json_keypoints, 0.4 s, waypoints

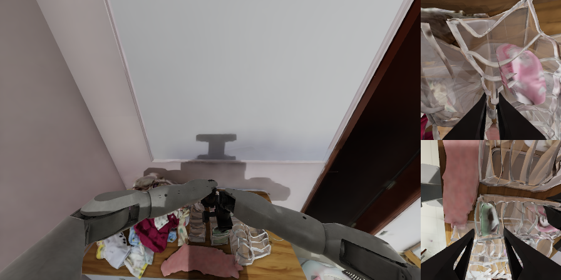R 495 20 123, -1 10 -100, 99 15 1, 55. L 632 85 69, 14 5 -99, -13 -99 -7, 15. Base. Camera 147 65 800, 89 1 -45, 1 -100 -1
{"right": {"points": [495.2, 8.1, 242.6, 457.7, 14.3, 122.8, 531.4, 25.3, 123.5]}, "left": {"points": [615.4, 78.3, 188.1, 629.8, 67.2, 68.2, 634.2, 102.2, 70.7]}, "base": [0.0, 0.0, 0.000]}

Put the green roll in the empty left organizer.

{"right": {"points": [486.9, 11.9, 217.3, 446.4, 18.1, 98.4, 521.1, 29.6, 97.6]}, "left": {"points": [615.4, 78.3, 188.2, 630.2, 70.1, 68.5, 633.9, 99.2, 70.6]}, "base": [-0.1, 0.0, 0.000]}
